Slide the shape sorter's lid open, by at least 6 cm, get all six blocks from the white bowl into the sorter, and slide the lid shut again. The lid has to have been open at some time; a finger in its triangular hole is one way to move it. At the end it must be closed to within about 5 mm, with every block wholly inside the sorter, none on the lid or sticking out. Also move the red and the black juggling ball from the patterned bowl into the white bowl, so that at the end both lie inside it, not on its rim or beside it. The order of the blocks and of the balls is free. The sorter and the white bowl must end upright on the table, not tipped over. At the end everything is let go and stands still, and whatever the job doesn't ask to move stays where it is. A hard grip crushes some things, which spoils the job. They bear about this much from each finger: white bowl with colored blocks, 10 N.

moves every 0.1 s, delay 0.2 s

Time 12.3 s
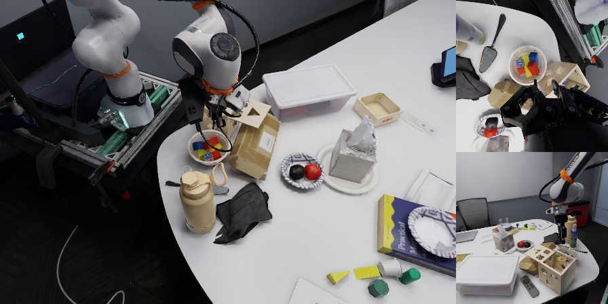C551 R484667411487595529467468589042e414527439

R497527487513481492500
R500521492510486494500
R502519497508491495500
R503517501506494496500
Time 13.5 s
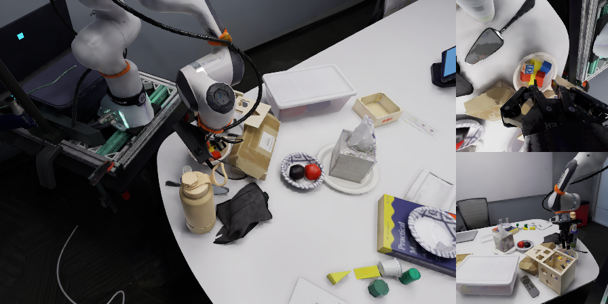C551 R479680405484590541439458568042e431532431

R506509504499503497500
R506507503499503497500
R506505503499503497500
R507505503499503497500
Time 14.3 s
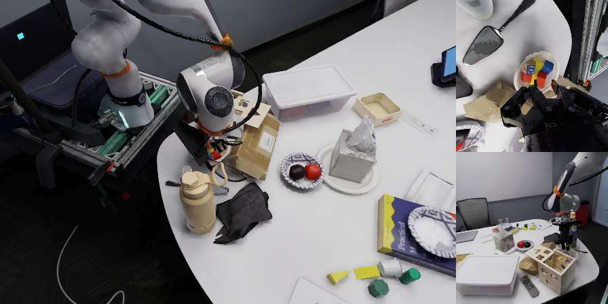C551 R480682406486590542440459569042e432532431

R499501503
hold
hold
hold
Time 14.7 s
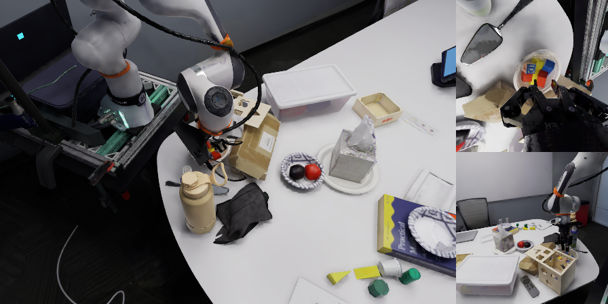C551 R480684406487590541440460569042e433532431

hold
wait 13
R497505505501497501508
R496510509502495501508
R496514511502495501505
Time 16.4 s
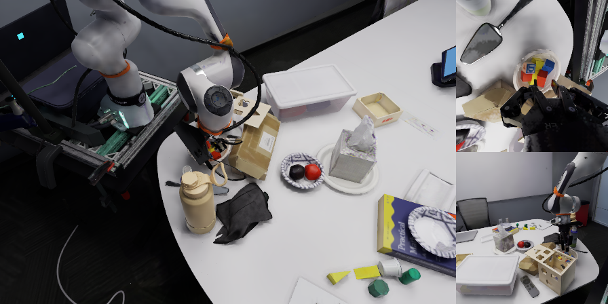C551 R480683407487590541440460569045e432532431

R496518511502496501500
R497521508
R498522506
R499520503
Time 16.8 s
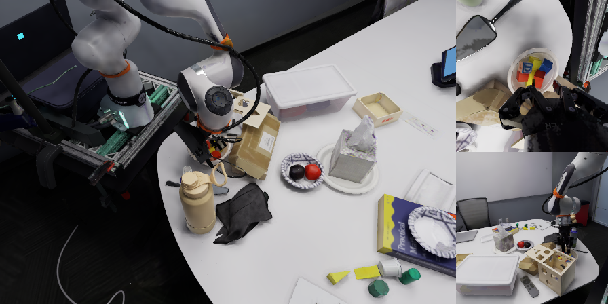C551 R479685410485589542438458566051e433532431

R500519502
R500517502
R500517502
R499516502
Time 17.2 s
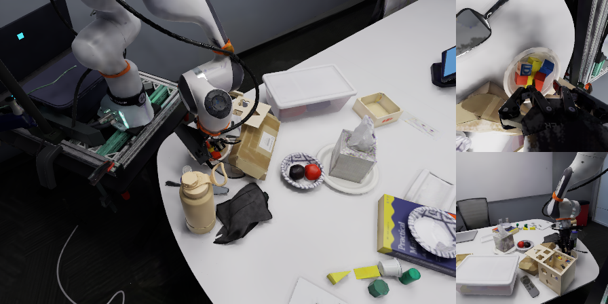C551 R478689412485589542437458566051e436534431

R499513501
R499510500
R500508499500500501460
R500508499500500501460
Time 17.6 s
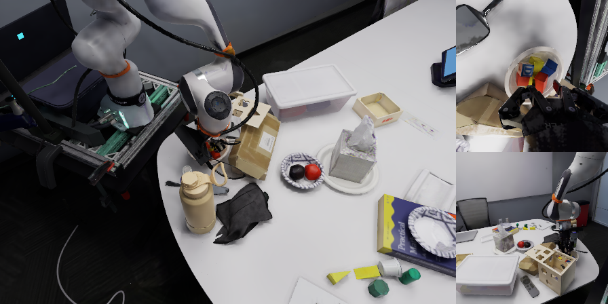C551 R478691413485589542437458566051e437534431

R500508499500500501460
R500508499500500501464
R500508499500500501474
R500508499500500501477
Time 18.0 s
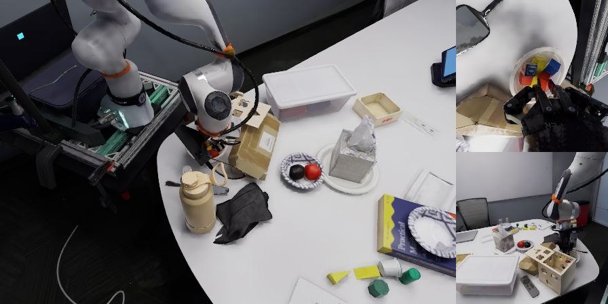C551 R478690412485589542437458566023e437534431

R500508499500500501478
R500508499500500501478
R500508499
R500508499
R500508499
R500508499
R500508499
R500508499
R499508499
R499508499
R499509499
R499509499
R499509499
R499509499
R499499499
R499489499
R499474500
R499461501499500502482
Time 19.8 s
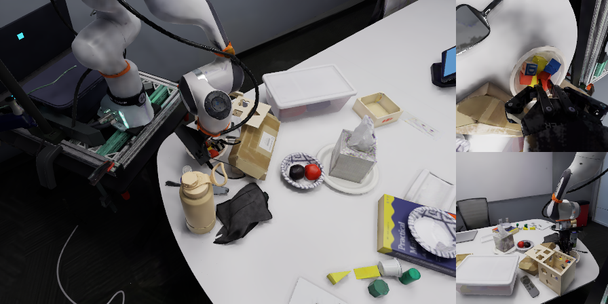C551 R479690413486589542437459566020e437534431

R497449503495506504489
R497440505491512505500
R496435509488517505500
R495432512486519504500
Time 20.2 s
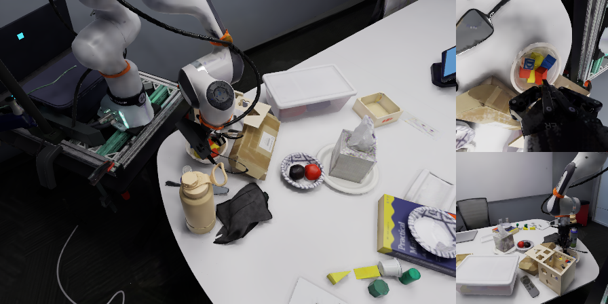C551 R481682412486590540439460569000e429531433

R494433514486521504500
R494435515485521503500
R496447522485522503500
R498459527485522503500
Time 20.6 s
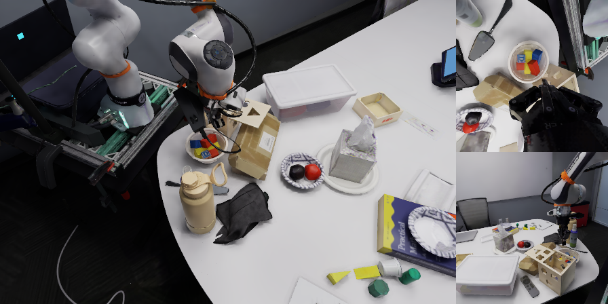C551 R483662416491595530457469585000e407527442

R500476533485521503500
R502489536486521503500
R502496529488517502500
R506502528488516500500
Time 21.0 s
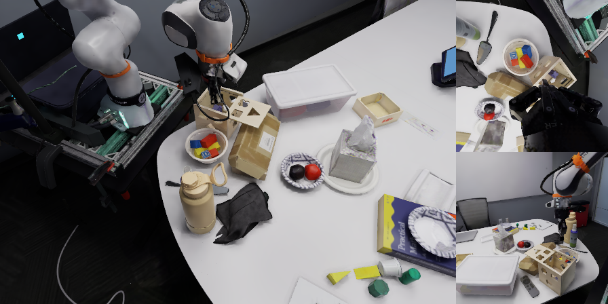C551 R485653425495598521474479594000e393528449

R509504527489516499500
R510505526490515499500
R507503519493511499500
R507502517495510499500
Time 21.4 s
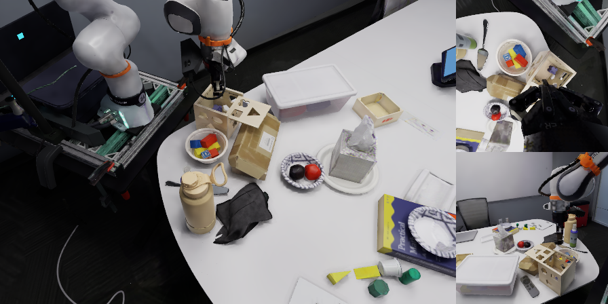C551 R487654436497600509491490599000e389529454

R507501514496509499500
R507501514496509499500
R506502514496507499500
R505502513497506499500
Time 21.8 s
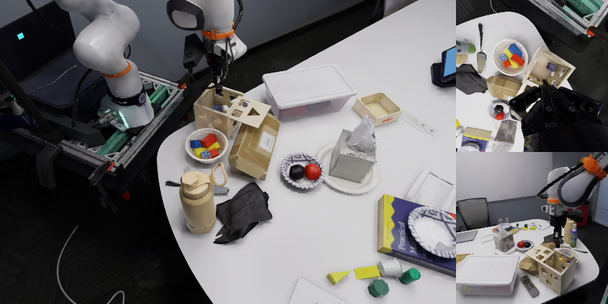C551 R489655440498600505498495600000e389529455

R504502510498505499500
R504501509498505500500
R504501509498505500500
R505502510498505500500
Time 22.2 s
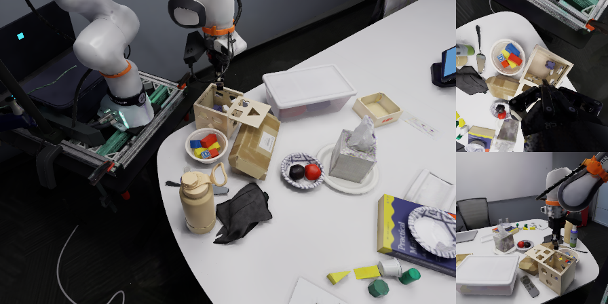C551 R490655443499600502502498600000e389529456

R505502509498505499500
R504502507499504500500
R503502505
R503501504
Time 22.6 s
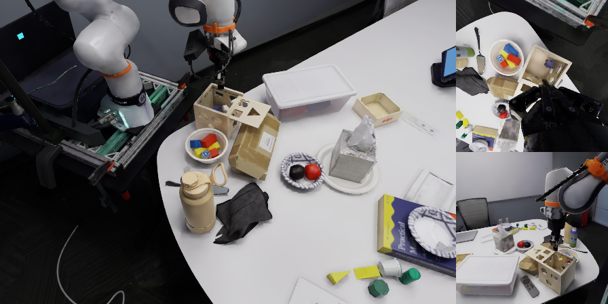C551 R491655445500600500506500600000e389529457

R503501503
R503501503
R503501503
R503501503
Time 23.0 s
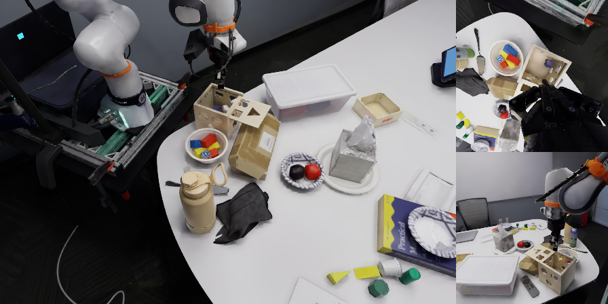C551 R491656445500600500507500600000e389529457

R503500502
R503499501
R502499500
hold
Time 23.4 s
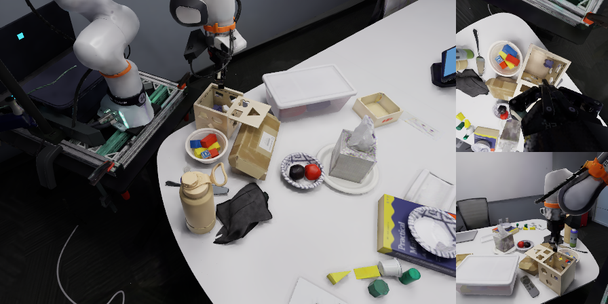C551 R491656446500600500508500600000e390529457

hold
hold
hold
hold
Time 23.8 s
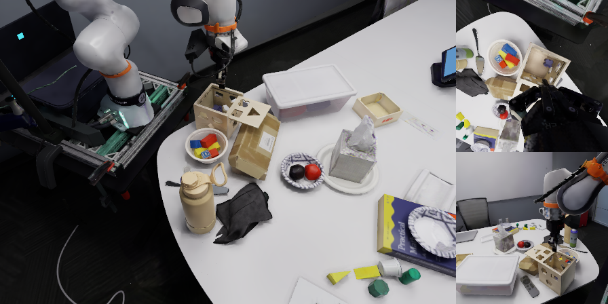C551 R491656446500600500508500600000e391529457

R497498496500498499540
R496497492501496499540
R491497481503489497540
R486497471505484495532
R480498462506480493523
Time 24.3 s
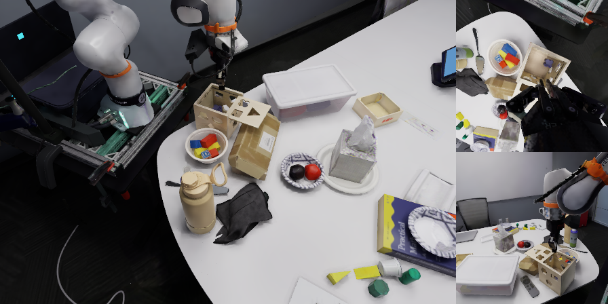C551 R492656445500600501505499600023e390529456

R476499459506477491513
R474499459505475490500
R474498459505474489500
R474499459504474488500
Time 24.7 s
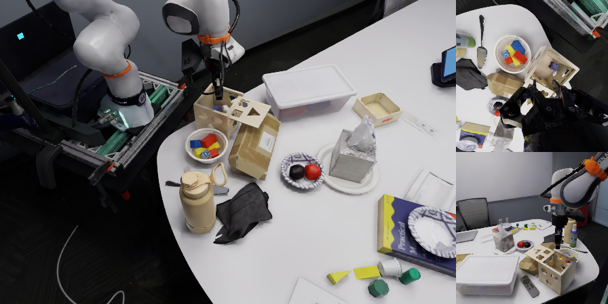C551 R487656433504599509485492599046e386529453

R475500458503474487500
R476505462502474487500
R478510466501473487500
R482518473501473487500
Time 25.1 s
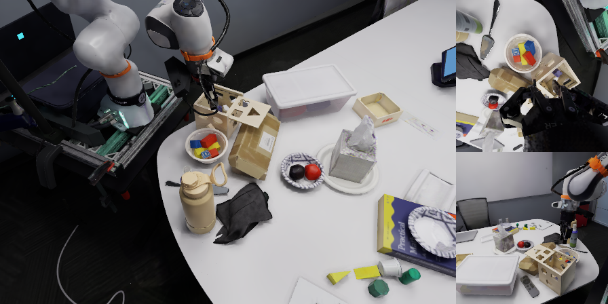C551 R482656422512598518462488592046e381531450

R485524479500474487500
R490534487500474487500
R494541494500474487500
R497546499500475488500
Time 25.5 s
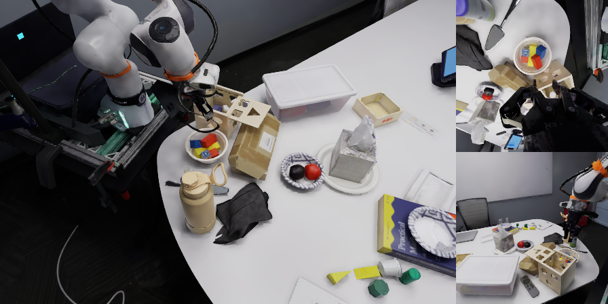C551 R478660414520595524440492580046e380531443

R499545502500477489500
R499537501499481491500
R500532501498486494500
R502525500498489495500e536498480
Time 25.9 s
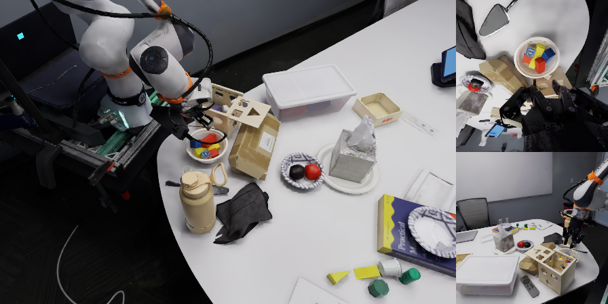C551 R477671414525592531425498566046e386530434

R503521500498492496500e533499484
R503518498498493497500
R502515497498494498500
R502512498498495498500
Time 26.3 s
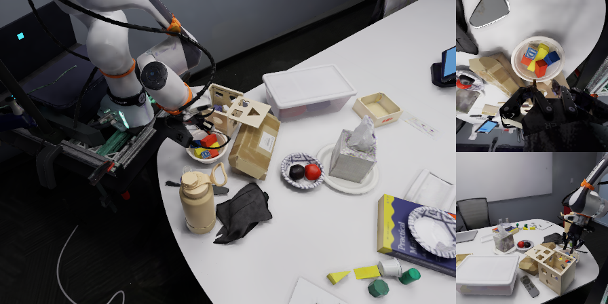C551 R477678415527590533420502560046e395530427

R503511498498497499500
R503511499498497499500
R503511500498498499500
R502509499498498499500
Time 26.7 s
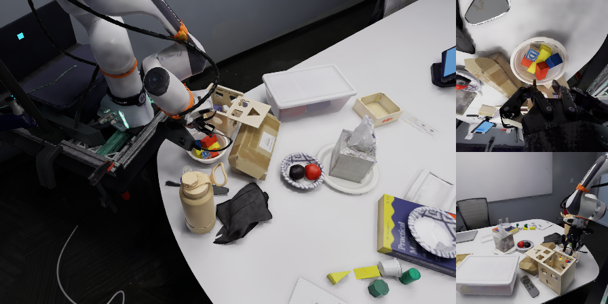C551 R478682416527590534418503558046e401530424

R500506498498498499500e513500501
R500503497498498499500e508499502
R499502496498498499500
R500501498498497499500
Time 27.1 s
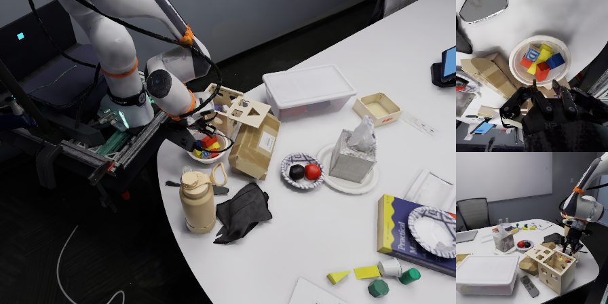C551 R478684416527590534418503558046e406530423

R501500499499497499500
R501500500
hold
hold
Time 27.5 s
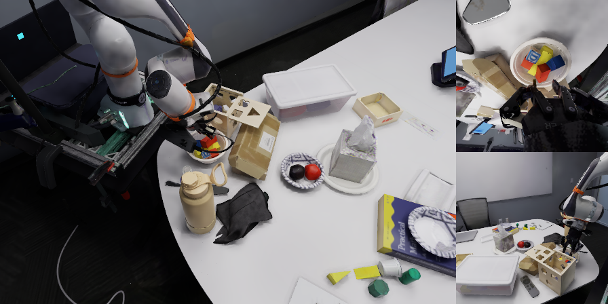C551 R478684415527591533417504556046e406530424

hold
hold
hold
hold
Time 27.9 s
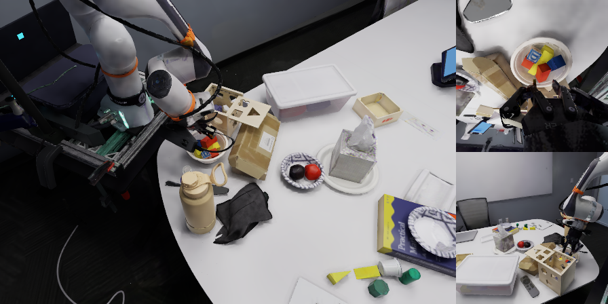C551 R479684415527591533417504555046e408530423

R501507502
R503514504500500499500
R504518505
R504519503
R505518502
R505516502
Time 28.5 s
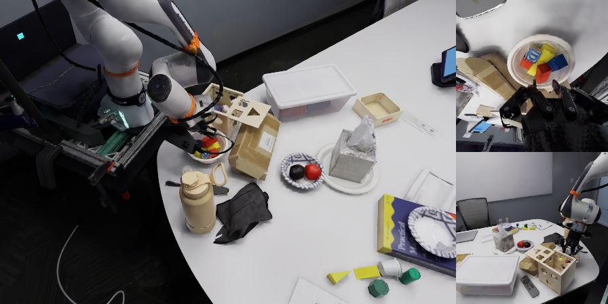C551 R479688417528590534417504556046e412531421

R505513503
R506511505
R506510506501501497500
R506510506501501497500
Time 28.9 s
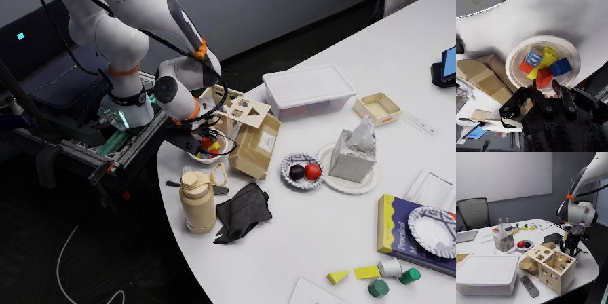C551 R480692418525591532416504555046e417533416

R506510506502501497500
R505506505502501498500
R505503503
R504501501501500498460
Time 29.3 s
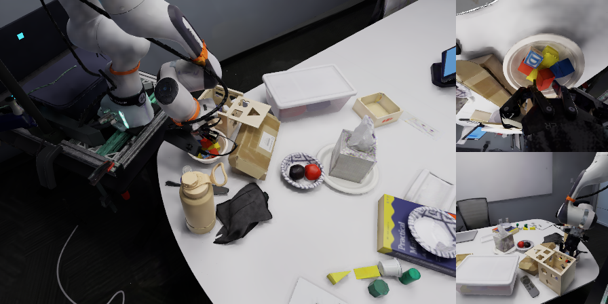C551 R480694419526591532417505555046e417535411

R504501500501500499460
R503501501501500499460
R503501501501500499465e494506488
R503501501501500499465e494506488
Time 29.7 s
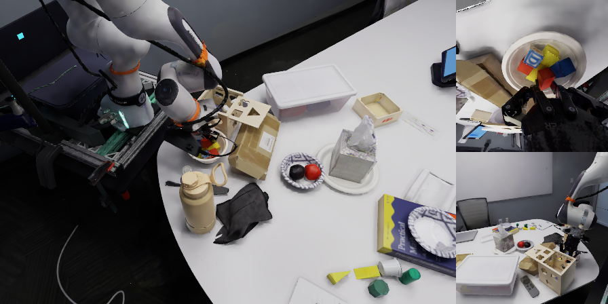C551 R481694419527591532417505555036e417536410

R503501501501500499465
R502501501
hold
hold
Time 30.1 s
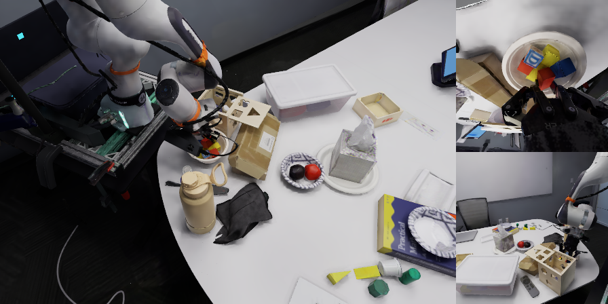C551 R481694419527591532416505554035e417536409

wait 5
R501491501
R501481501
R500468501
R493461501501502502490
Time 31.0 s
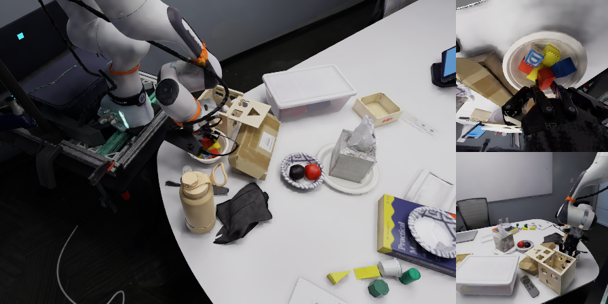C551 R483692419528590532416507554035e415535412

R485461500500507509490e459477563
R480463502501512516490e455482562
R479461503501517520490e450487560
R479458503501522523490e447491560
